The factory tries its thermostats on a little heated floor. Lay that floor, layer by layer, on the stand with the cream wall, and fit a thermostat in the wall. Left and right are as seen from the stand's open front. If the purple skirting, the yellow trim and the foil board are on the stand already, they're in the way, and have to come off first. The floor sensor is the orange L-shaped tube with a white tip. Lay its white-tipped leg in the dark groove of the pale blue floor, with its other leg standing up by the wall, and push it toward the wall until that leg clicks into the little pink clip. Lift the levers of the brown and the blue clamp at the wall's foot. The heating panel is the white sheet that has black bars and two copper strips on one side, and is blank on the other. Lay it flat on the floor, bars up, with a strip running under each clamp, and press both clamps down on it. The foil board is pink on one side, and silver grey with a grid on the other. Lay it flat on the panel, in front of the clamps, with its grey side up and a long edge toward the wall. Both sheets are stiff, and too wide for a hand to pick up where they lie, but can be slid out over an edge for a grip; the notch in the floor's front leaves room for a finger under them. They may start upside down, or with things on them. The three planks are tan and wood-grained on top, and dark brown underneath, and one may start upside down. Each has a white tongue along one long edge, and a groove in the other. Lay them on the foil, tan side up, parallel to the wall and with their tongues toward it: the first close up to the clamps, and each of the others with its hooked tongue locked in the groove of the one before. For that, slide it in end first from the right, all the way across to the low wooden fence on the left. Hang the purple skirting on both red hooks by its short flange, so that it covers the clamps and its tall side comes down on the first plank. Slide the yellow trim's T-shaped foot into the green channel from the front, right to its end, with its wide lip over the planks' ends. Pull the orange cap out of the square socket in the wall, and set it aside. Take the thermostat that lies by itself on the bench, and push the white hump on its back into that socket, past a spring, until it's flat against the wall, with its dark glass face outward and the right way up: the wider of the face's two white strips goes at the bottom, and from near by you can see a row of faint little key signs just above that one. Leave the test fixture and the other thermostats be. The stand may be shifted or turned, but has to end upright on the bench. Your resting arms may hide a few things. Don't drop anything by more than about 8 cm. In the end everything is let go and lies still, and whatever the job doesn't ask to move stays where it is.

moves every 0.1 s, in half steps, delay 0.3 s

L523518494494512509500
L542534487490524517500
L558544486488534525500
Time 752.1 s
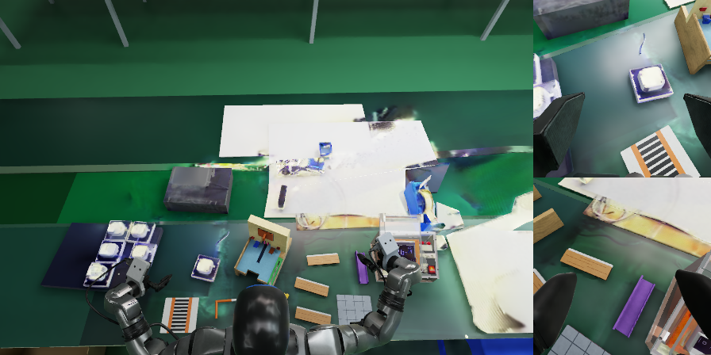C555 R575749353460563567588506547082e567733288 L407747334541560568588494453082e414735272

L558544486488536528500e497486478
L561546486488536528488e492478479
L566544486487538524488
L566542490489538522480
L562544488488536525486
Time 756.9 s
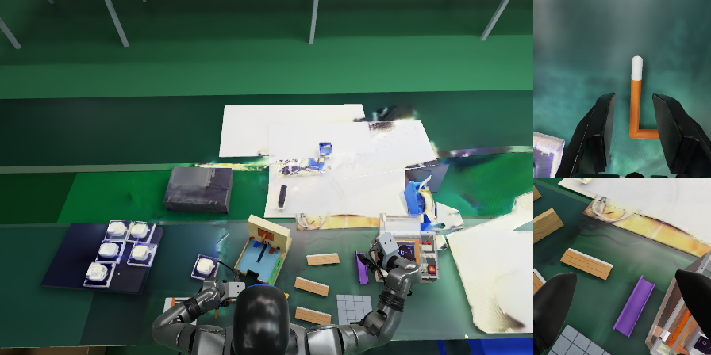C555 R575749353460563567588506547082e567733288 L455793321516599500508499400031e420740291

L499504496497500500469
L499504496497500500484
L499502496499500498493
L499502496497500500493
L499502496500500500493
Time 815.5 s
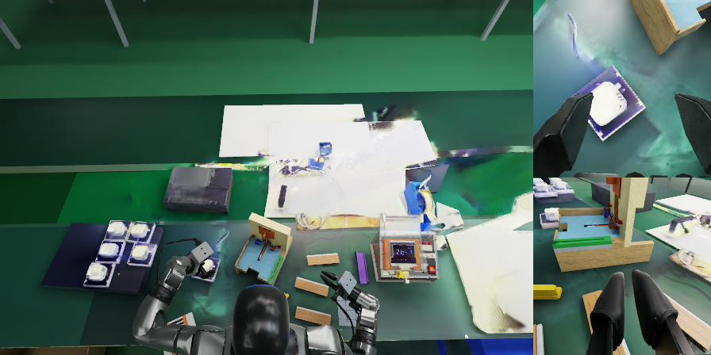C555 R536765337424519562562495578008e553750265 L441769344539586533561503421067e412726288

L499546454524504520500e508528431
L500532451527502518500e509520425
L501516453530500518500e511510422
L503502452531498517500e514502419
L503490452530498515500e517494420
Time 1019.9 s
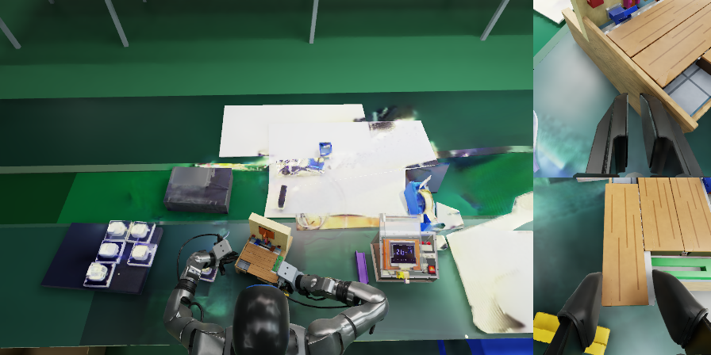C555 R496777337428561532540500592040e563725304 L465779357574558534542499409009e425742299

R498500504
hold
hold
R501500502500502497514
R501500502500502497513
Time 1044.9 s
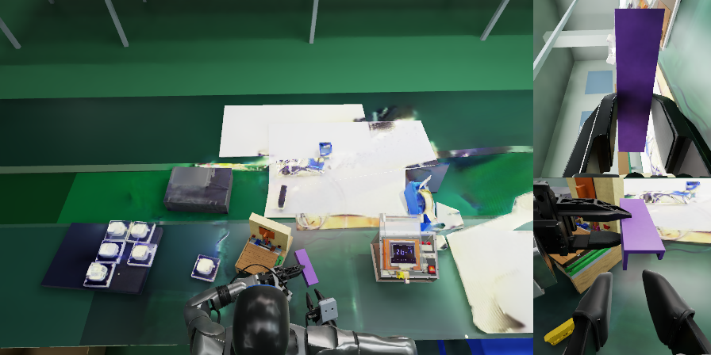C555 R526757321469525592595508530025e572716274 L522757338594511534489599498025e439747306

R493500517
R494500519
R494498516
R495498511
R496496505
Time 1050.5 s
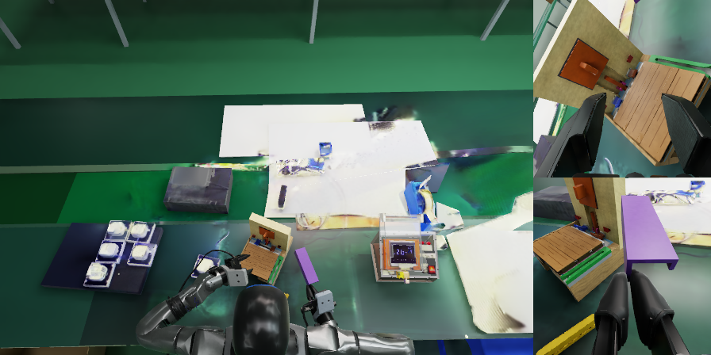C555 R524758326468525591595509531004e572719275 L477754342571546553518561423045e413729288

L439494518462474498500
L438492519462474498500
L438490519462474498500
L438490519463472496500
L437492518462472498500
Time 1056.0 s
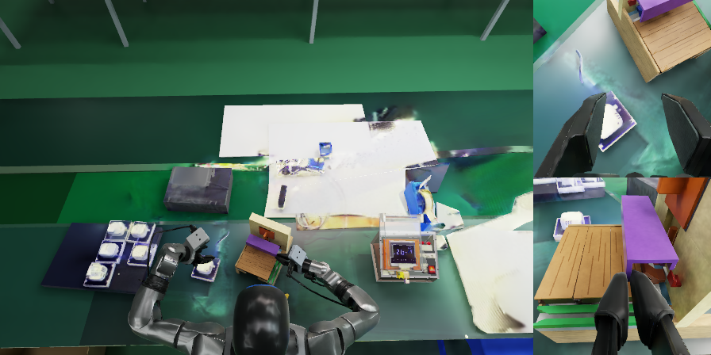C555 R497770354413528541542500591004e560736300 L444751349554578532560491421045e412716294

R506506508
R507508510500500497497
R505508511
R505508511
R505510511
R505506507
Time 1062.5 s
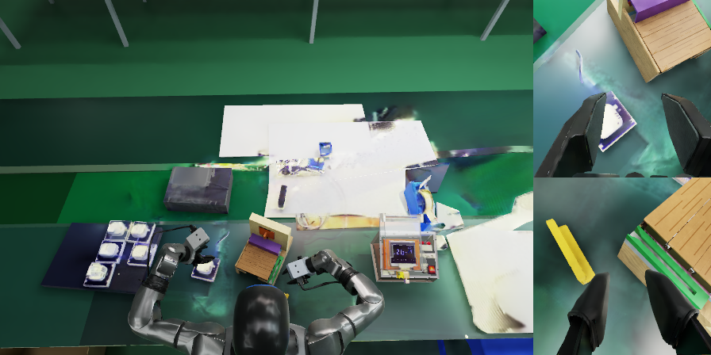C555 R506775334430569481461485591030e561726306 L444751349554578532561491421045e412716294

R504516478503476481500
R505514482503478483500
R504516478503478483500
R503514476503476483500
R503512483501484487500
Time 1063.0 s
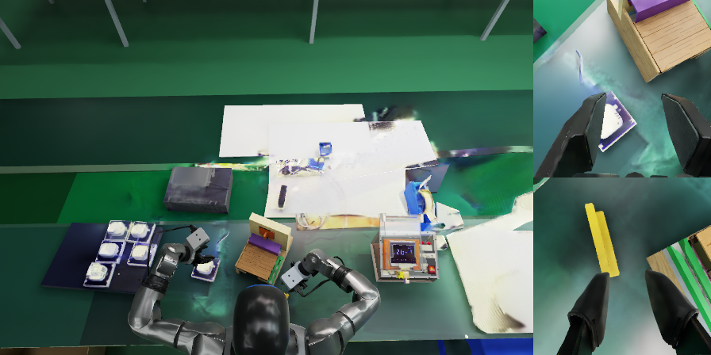C555 R506778327449580468437490577030e559727308 L444751349554578532561491421045e412716294

R501512484499486488500
R501512484501486487500
R502512482502482486500
R503512481502480486500
R502510486500486490500
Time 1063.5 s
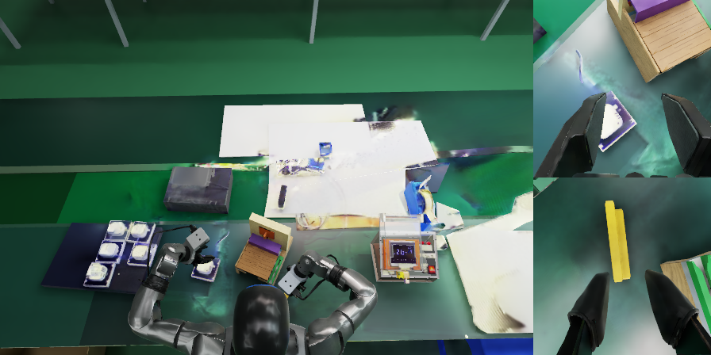C555 R506780324460584464427495568030e558727310 L444751349554578532561491421045e412716294

R501508492500494493500
R502506496
R502506496
R500506497
R500506497
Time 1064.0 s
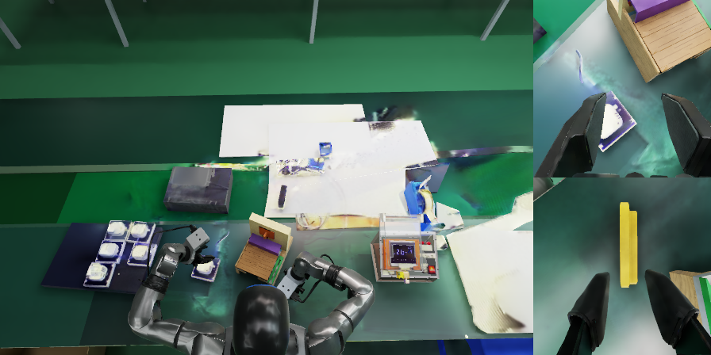C555 R506781322469587462421498561030e556727312 L444751349554578532561491421045e412716294

R502504499
hold
hold
hold
R496514498
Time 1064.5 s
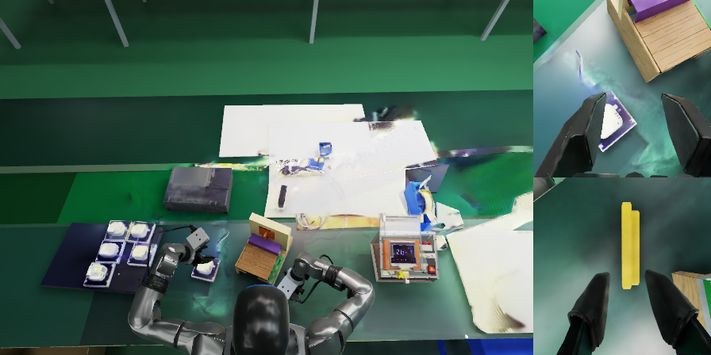C555 R507782321470587461420499561030e556727312 L444751349554578532561491421045e412716294

R494526495498500501500
R493532493
R494528492
R495524493
R497520492
R497518492
R497518492
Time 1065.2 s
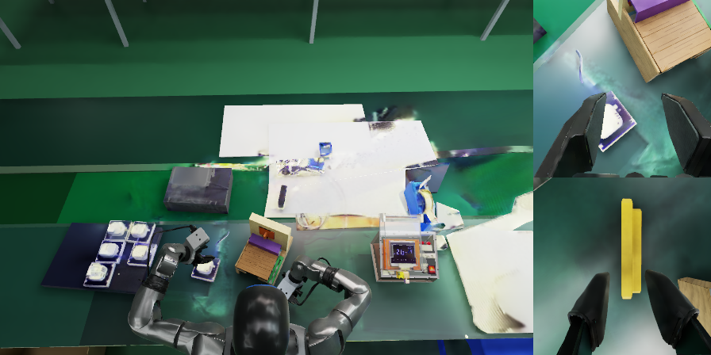C555 R505786320470587461420500560030e554730312 L444751349554578532561491421045e412716294

R497518492
R498516494
R498510494
R499504496
R499502496498500501470
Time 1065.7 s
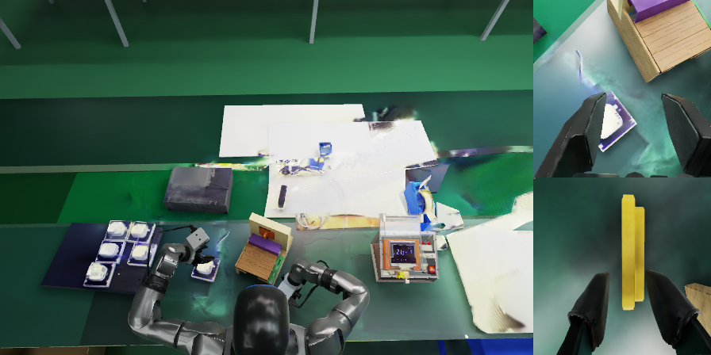C555 R505790319471587461420500560030e554731312 L444751349554578532561491421045e412716294

R499502496498500501470
R499502496498500501485
R499502496498500501491
R499502496498500501491
R500502497498502501491
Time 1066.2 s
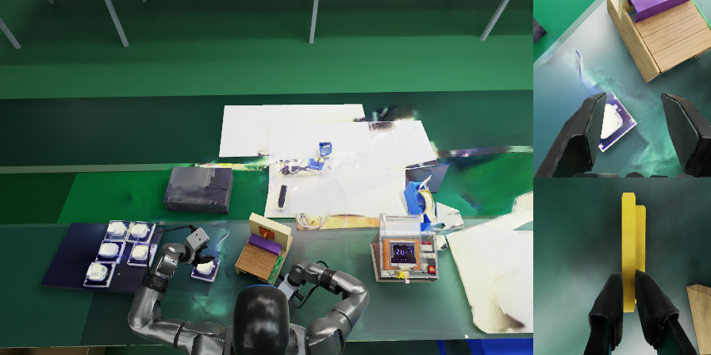C555 R505791319470587461420500560009e553732312 L444751349554578532561491421045e412716294

hold
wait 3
R499482498496504501491 L503502498514508502500
R497462500491508501491 L505502494529516507500
R487452502480514507491 L511496492541524506500
R477452509475522510491 L519486496547526504500
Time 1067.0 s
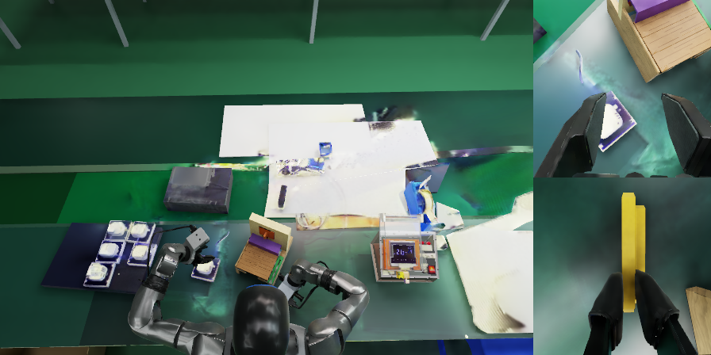C555 R504791319470587461420499560009e553732312 L444751349554578532560492421045e412715293

R474458511469528512491 L522482499548528503500
R472460512468528513491 L520480501549528504500
R470458513466528514491 L516482501551526506500
R472458512465530512491 L514482500551526506500
R472458512466530511491 L513482498551526506500
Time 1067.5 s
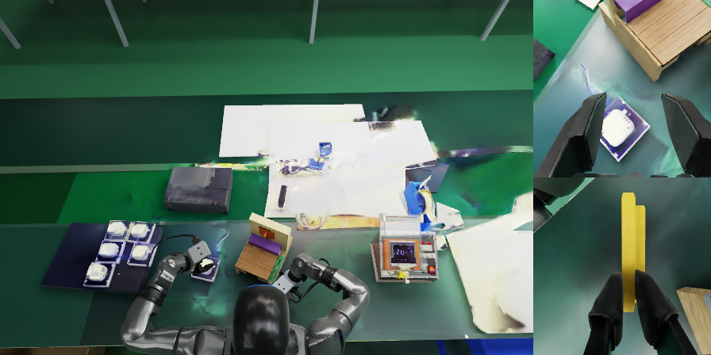C555 R502783319460577451429508570009e554731312 L445754346556571542547515413045e410714285

R472458512466530511491 L515486497548526506500
R472458512466530514491 L513490494546526507500
R472458512466530514491e496492508 L511494492545526508500
R472458512465530512491e497490507 L509500489543526509500
R474460511465530512491 L510500486542524507500
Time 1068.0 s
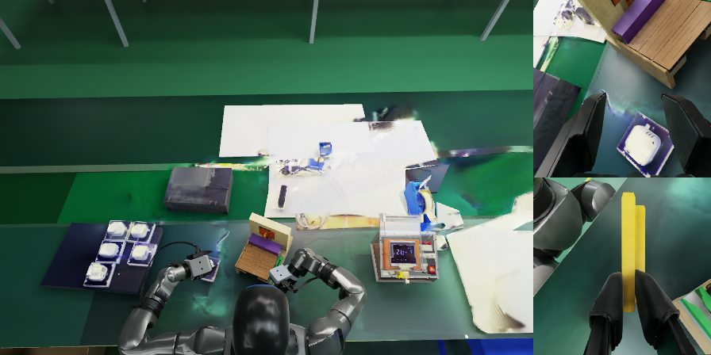C555 R496776320443560444445523580009e552732313 L447753345562557554530546416045e409716279

R475462510465530512491 L509504484542524507500
R472458512465530512491 L510506483540524508500
R470458513466530514491 L510506483540526508500
R472458512466530514491 L512506482539526507500
R472456512466528514491 L513508481539526507500
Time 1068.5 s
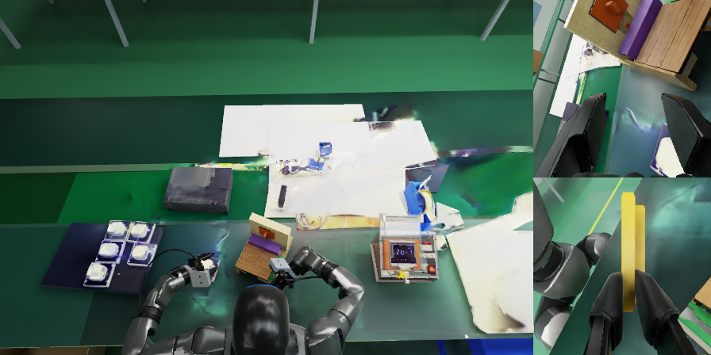C555 R491769321426539445461542582009e552732313 L449752343569542559513573433045e410724276

R472454512466528514491 L512508479537526508500
R473456514466528514491 L512508479537526508500
R474456511466528514491 L511506480539524507500
R473456514466530514491 L511506480539524507500
R475456513466530514491 L511508480537526508500
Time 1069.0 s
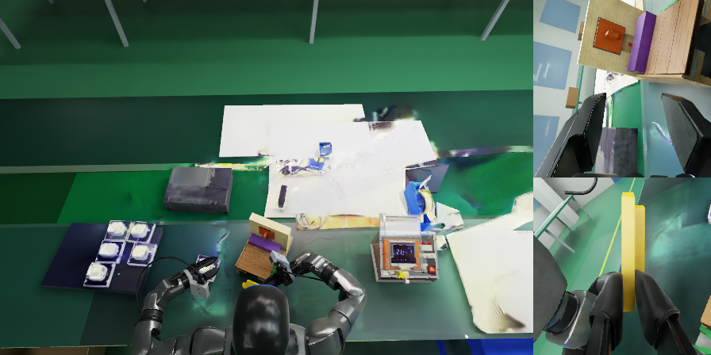C555 R485763323412519456476561575009e552734312 L451753341578528557498591458045e413732276

R476458514466530514491 L511508480539526510500
R478460513469528515491 L509510479537526508500
R476462512469528515491 L508510477536524509500
R475464513467528516491 L507512478534524510500e519518516
R474466511467528516491 L505512482521516509500
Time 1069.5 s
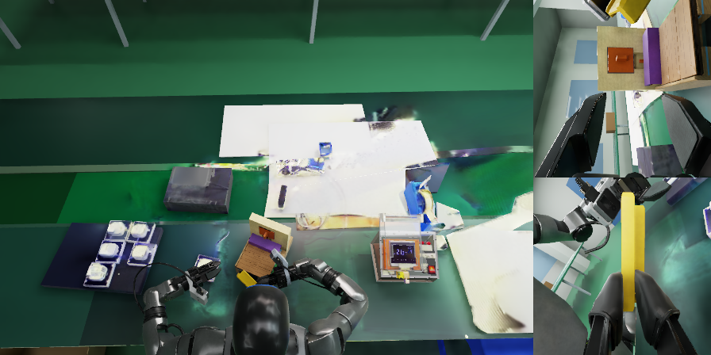C555 R479757325403503475486578561009e554737308 L453753339586514549489599491045e417741280

R475470510467528516491 L502512489509510509500
R476476512469528515491e490542461 L504504495
R476482512469528515491e483550455 L505504497
R481490511473526514491 L507502495e484482491
R486496512478524510491 L507502495e480478489
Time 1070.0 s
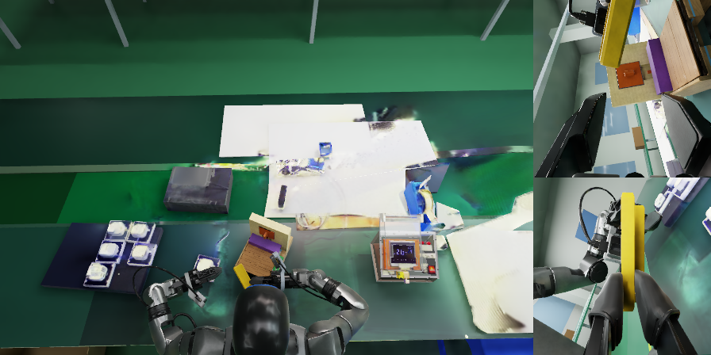C555 R474753326400491498491591540009e554742303 L453754336591510541484598511045e421745283

R489500508481520511491 L509496496
R492494503489512508491e482524471 L509498499
R492496503490510507491e479526471
R491498501492510506491 Le483476493
R491502501489510505491 Le480474492
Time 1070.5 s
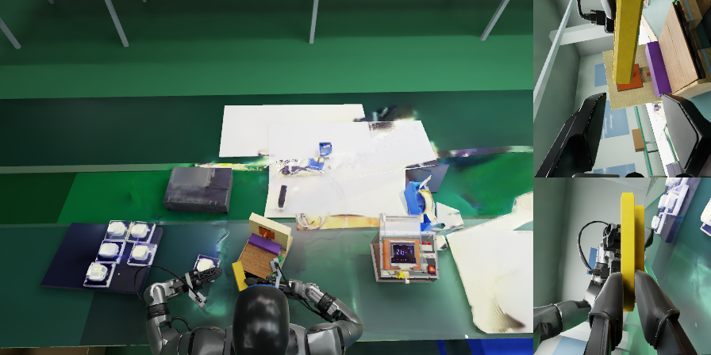C555 R470755328403486519490597521009e551750294 L454754336591510539485598511045e419742282

R490504500487512506491
R492498499492508506491e475520471
R493492497496504505491e480514478
R497492500
R499494498
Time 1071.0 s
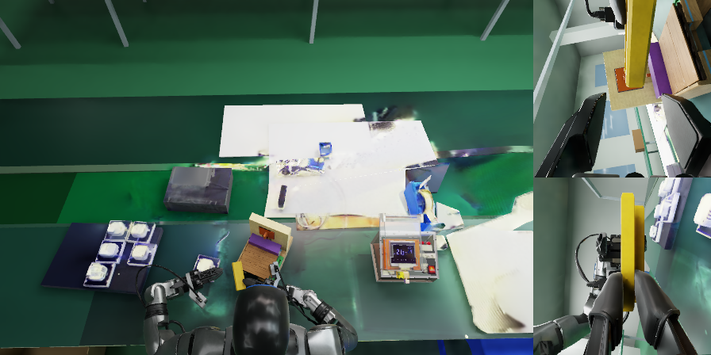C555 R469757328405486529489599512009e547754288 L455754336591510539485598511045e417740281

R497494495
R497492495
R497492495
R498494497
R498496497
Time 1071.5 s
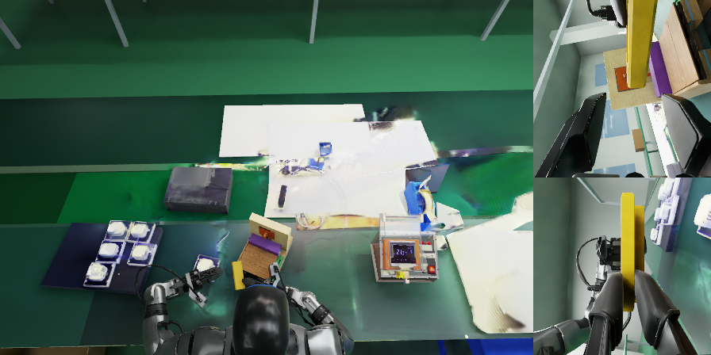C555 R468757329406485531488599511009e545756286 L454754336591510539485598511045e417739281

hold
hold
hold
hold
hold
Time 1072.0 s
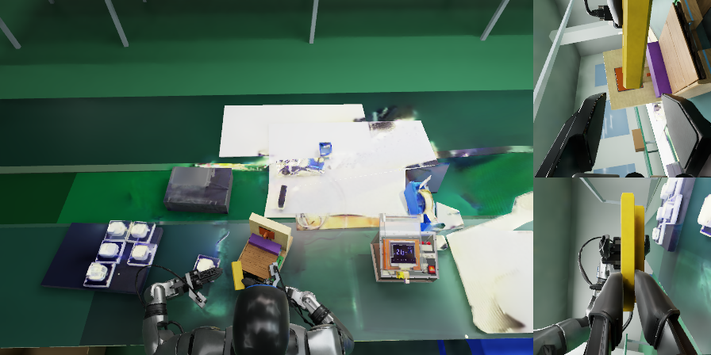C555 R468756328406485530488599512009e545756286 L454754336591510539484598511045e417739281

hold
L514502510500502500500
L526504516500504497500
L531504520
L526508516498502497500
L522506511e501498512
L520504511e499496508
L520502508
L520500508
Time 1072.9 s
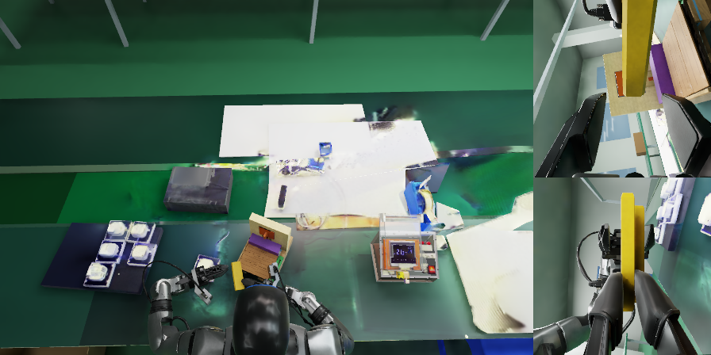C555 R468756328406485530488599512009e545756286 L459755339592509537486598512045e418741284

L520498508
L519498509
L512498506
L508498504
L504498502502502499460
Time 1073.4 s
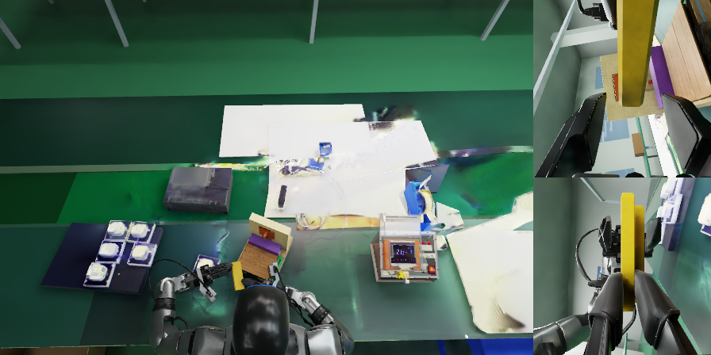C555 R468756328406485530488599512009e545756286 L463756340592509537486598511045e419741285

L504498502502502499460
L504498502502502499469
L504500502501500502480
L503502500501500502480
L503500500501500502480
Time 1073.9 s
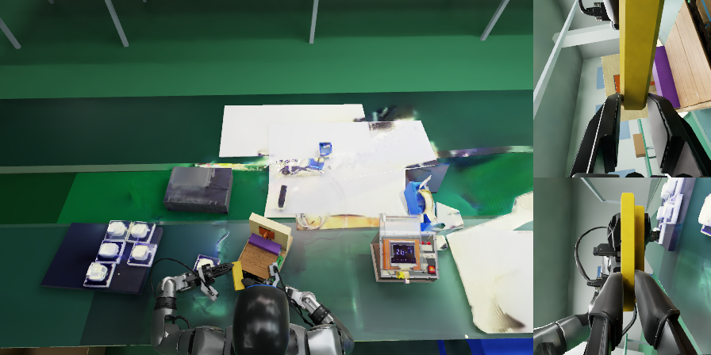C555 R468756328406484530487598512009e545756286 L463755340592508537487598511020e419742286

hold
hold
hold
hold
hold
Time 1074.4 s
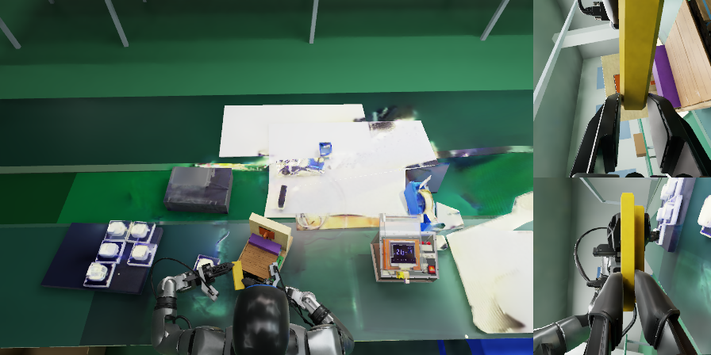C555 R468756328406484531488598512009e545756286 L464755341592508537486598512020e419742286

hold
R500500500500500500521
R500500500500500500521
R501500502500500500515
R502500503
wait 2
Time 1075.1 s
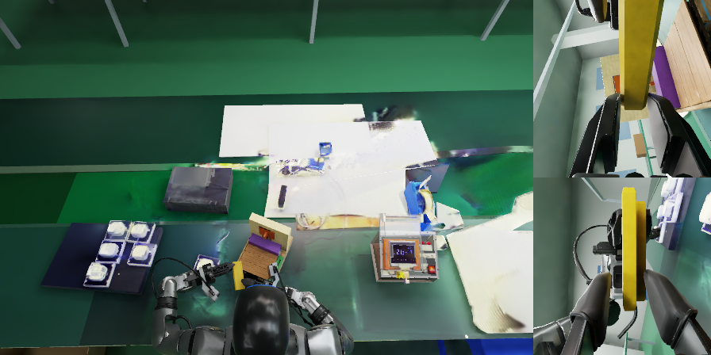C555 R468756328406484529487599512028e545756286 L464755341592509537485598512021e419742286

hold
R521504495
R541508489
R553508482
R553506482e524492464
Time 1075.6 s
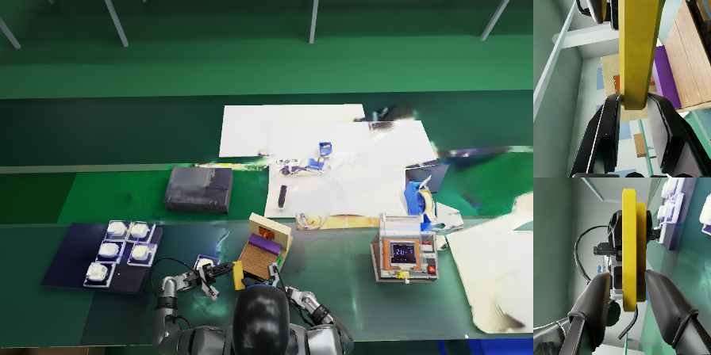C555 R468756328406484530487598512029e545756285 L464755341592509537486598512021e419742286

R553504492514502492500e520490469
R554506504526506482500
R556506510535506473500
R556506510534508471500
R555506513535508470500
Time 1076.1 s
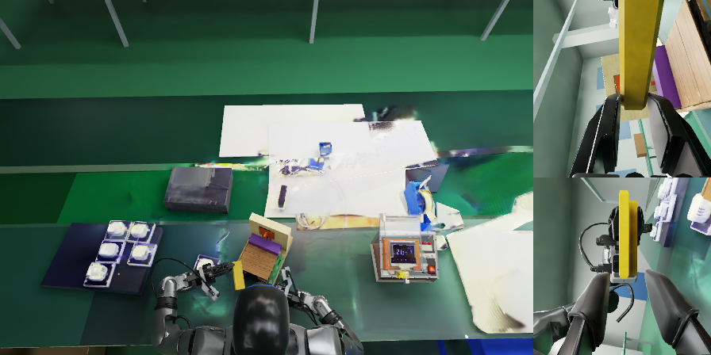C555 R479758325406485530490598515029e551753280 L464755341592509537486598512021e419742286

R555506513535508473500
R556506514537508472500
R556508514537510472500
R556506514537510472500
R558506516537510472500
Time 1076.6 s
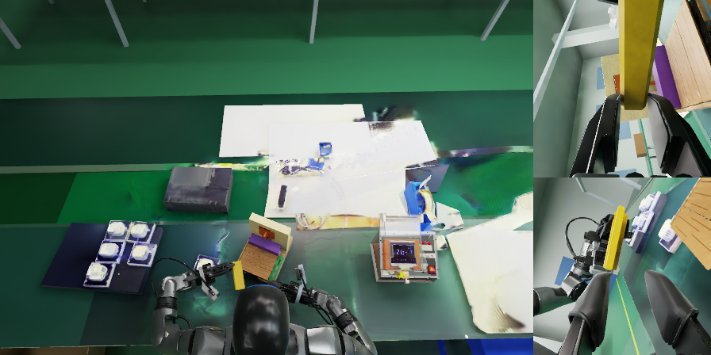C555 R491759327405497532510591539029e558748277 L464755341592509537486598512021e419742286

R560506516537508469500
R560506516537508469500
R559506515537508469500e508486477
R560506516537510469500e504488475
R563506517537510469500
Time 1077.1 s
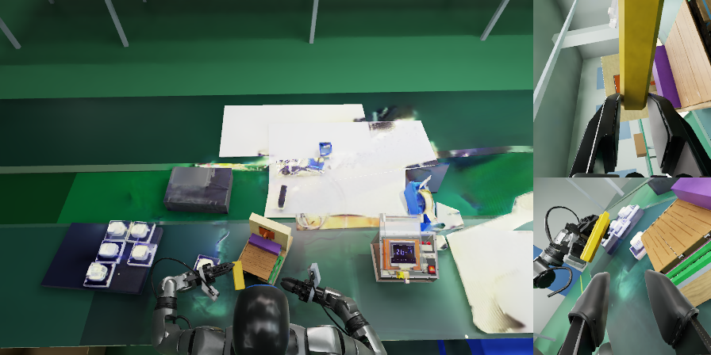C555 R503761329408507538530575559029e563742273 L464755341592509537486598512021e419742286

R563506517537508469500
R565508516536510468500
R565508516536510468500
R565508516536510468500
R565508516536510468500
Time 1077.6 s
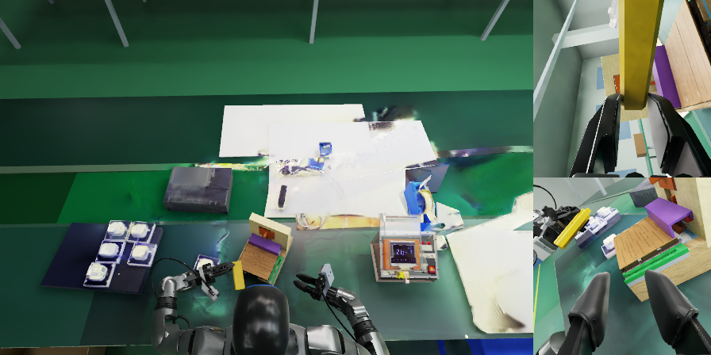C555 R514762332412513546546550574029e564740269 L464755341592509537486598512021e419742286

R565508513536510468500
R565508513536510468500
R565508513535510466500
R567510512533510467500
R547508508521506478500
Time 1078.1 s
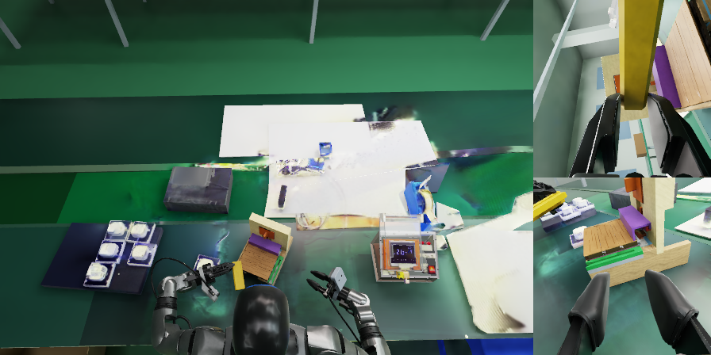C555 R526763335419518555558518579029e564739265 L464755341592509537486598512021e419742286

R529506504511504488500
R516502501503502493500
R512502499501502494500
R510502500
R510502500
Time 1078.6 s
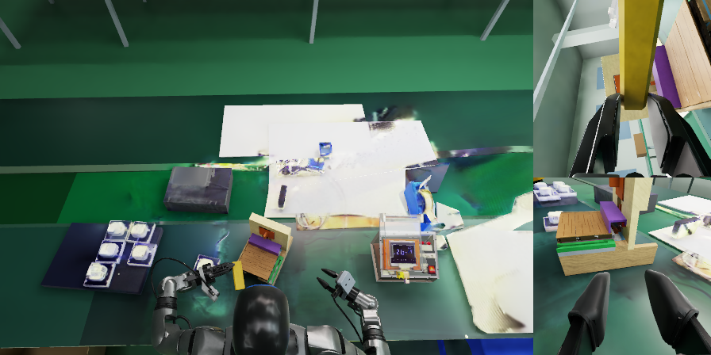C555 R535764337423518561562496579029e563740265 L464755341592509537486598512021e419742286

R509502499
R507502500
R504500499 L513510491501504516490
L527520483500508532490
L537524476503512542490
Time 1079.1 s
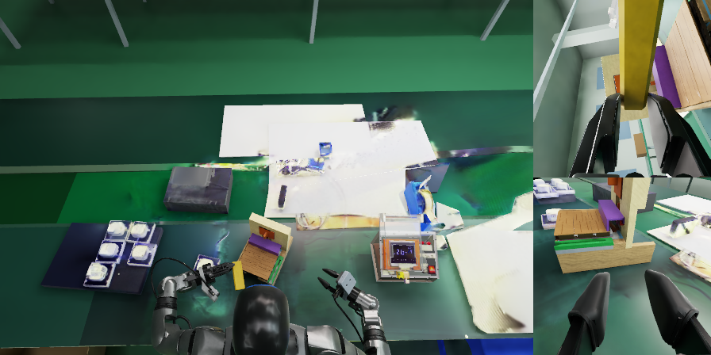C555 R536764337424520562562495578029e563740265 L464755341592509537486598512021e419742286

L538522478504512544490e490486500
L537522479504512544490e489482505
L536522482504512544490
L536518485504512544490
L533518484504512544490
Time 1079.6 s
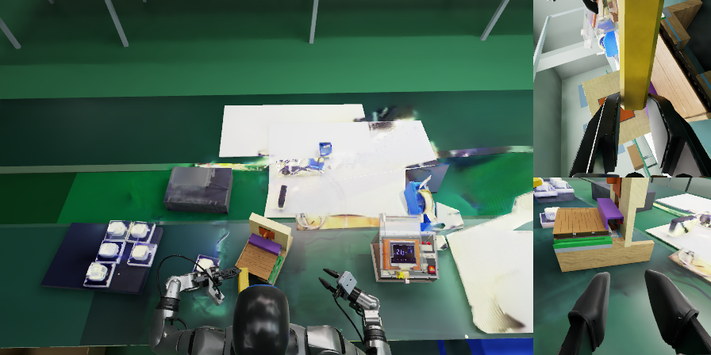C555 R536764337424520562562495578029e563740265 L469760337589533531462591514021e418740285

L531520485502512545490
L530520487502510545490
L527520486502510545490
L526522484501510546490
L527520486499512544490
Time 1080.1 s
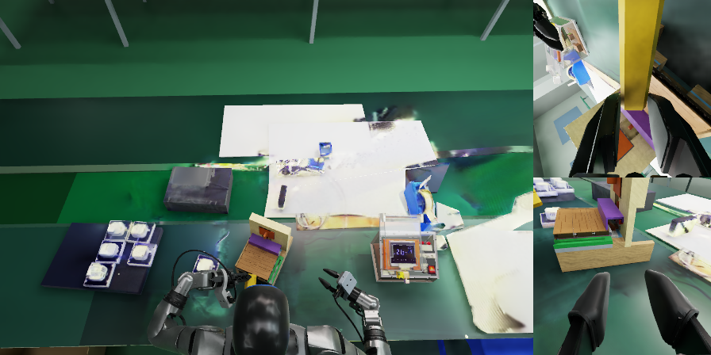C555 R536764337424520562562495578029e563740264 L476764333575561524434572522021e418737291

L527520486499512544490
L524522486499512544490
L524522486501510546490
L522522487501510546490
L521520488502510548490
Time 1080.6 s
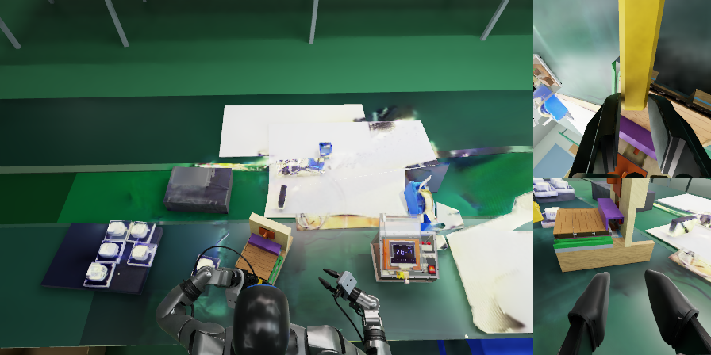C555 R536764337424520562562495578029e563740264 L481767331552583520416545530021e423736302

L520520491503510547490e556478556
L517518493503508542490e556470551
L508518494500504532490
L508516494499504523490
L510512500502504520490
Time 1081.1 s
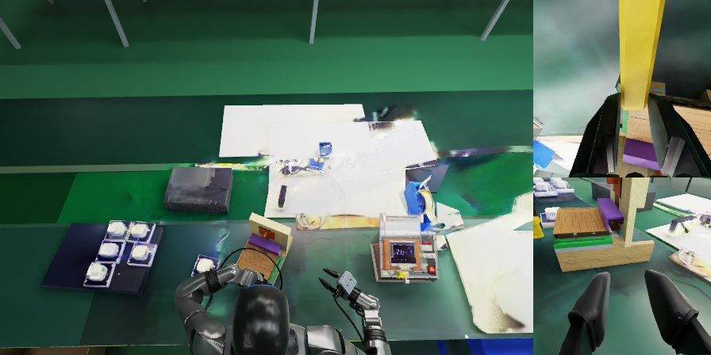C555 R536764337424520562562495578029e563740264 L487771329523596518409514539021e434735313

L510504503505504514490e526472523
L505500507504502509490e513472518
L501500504
L508502504
L511498512
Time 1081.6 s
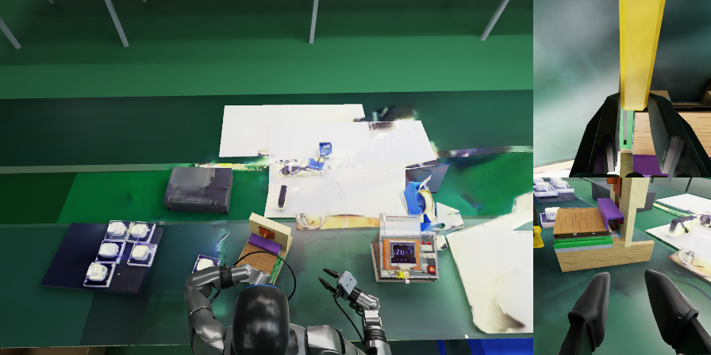C555 R536764337424520562562495578029e563740264 L488773328507598517409499542021e441732319

L513498515
L514496517e510468515
L512496514e508468514
L506498508
L504500502
